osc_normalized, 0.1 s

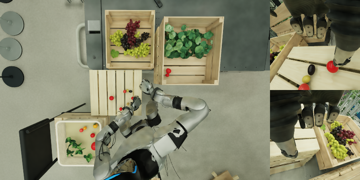R 172 -210 275, -15 -7 -99, 85 50 -16, 58, tips -15 57 143, -14 134 146, -20 81 88, -31 82 80, -48 89 77. L 119 -73 178, 15 9 -98, -3 -99 -10, 48, tips 4 63 144, 3 126 144, 11 84 89, 24 88 82, 39 94 78. Camera 252 -172 987, -8 6 -99, -56 -83 0

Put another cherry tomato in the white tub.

[0.000, 0.000, 0.000, 0.000, 0.000, 0.000, -0.45, 0.000, 0.000, 0.000, 0.000, 0.000, 0.000, 0.000, 0.000, 0.000, 0.000, 0.000, 0.000, 0.000, 0.000, 0.000, 0.024, 0.012, -0.059, 0.000, 0.000, 0.000, -0.19, 0.000, 0.000, 0.000, 0.000, 0.000, 0.000, 0.000, 0.000, 0.000, 0.000, 0.000, 0.000, 0.000, 0.000, 0.000]
